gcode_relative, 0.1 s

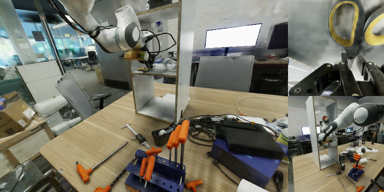R 851 126 335, 58 2 -82, -3 100 0, 19. Camera 204 -277 479, 73 53 -42, 55 -83 -8

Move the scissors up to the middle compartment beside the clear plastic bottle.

G91 G1 X0.0 Y0.0 Z0.0 A0.0 B0.0 C0.0 S0.0
